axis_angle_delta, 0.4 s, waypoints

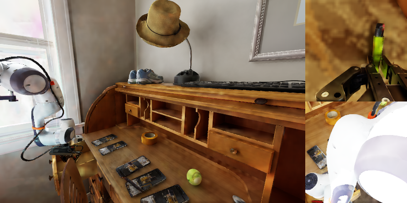R 495 286 31, -1 2 -100, -64 77 2, 14. Camera 232 -642 638, 78 60 -19, 61 -79 0

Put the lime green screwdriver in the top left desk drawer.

position: 0.7 -0.2 -0.5; rotation: -0.83 -0.48 0.27 1.4; gripper: 0.0
